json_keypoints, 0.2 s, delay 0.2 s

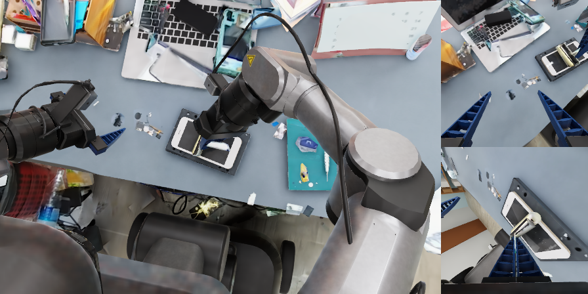R 256 -13 58, -46 52 -72, 27 -69 -67, 2. L 286 213 98, 46 -36 -81, -61 -79 0, 100. Camera 183 -169 863, 9 15 -98, 17 -98 -13
{"right": {"points": [310.9, -75.8, 144.1, 253.0, -5.6, 65.1, 259.0, -20.6, 50.4]}, "left": {"points": [231.1, 256.3, 195.5, 249.6, 166.0, 98.0, 323.4, 260.9, 98.2]}}

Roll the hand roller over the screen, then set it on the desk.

{"right": {"points": [311.5, -69.9, 140.2, 254.0, -0.6, 60.3, 259.7, -14.3, 46.8]}, "left": {"points": [231.3, 256.4, 195.5, 249.6, 165.9, 97.9, 323.9, 261.3, 98.3]}}
